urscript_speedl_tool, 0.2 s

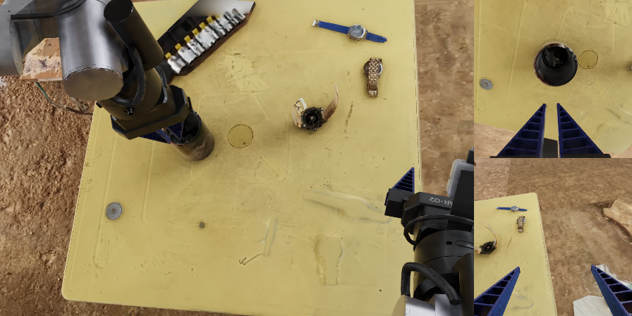R 158 691 181, 19 57 80, 97 2 -25, 103. L -269 702 286, 0 100 0, 96 0 27, 18. Camera 857, -21 93 32, 98 22 0

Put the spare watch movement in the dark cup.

speedl(in_tool([0.000, 0.000, 0.000, 0.00, 0.00, 0.00]), a=5) # right
rq_move(0) # right
speedl(in_tool([-0.038, -0.018, 0.074, 0.03, 0.02, -0.08]), a=5) # left
rq_move(213) # left
